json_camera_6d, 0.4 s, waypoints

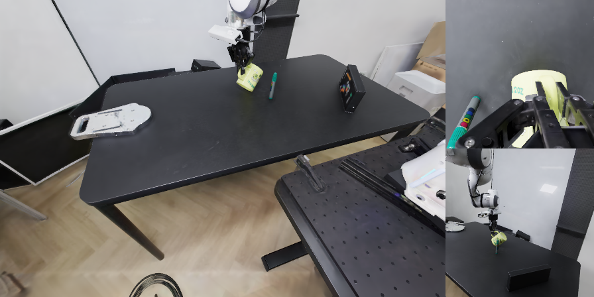R 78 -330 772, 9 65 75, -64 -54 55, 18. Camera 457, -2 -68 -73
{"arm": {"position": [0.078, -0.330, 0.772], "rotation": [-0.762, 0.531, -0.370, -0.641, -0.539, 0.547], "gripper": 0.018}}

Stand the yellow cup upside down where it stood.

{"arm": {"position": [0.049, -0.297, 0.775], "rotation": [-0.677, 0.734, -0.060, -0.645, -0.552, 0.529], "gripper": 0.000}}
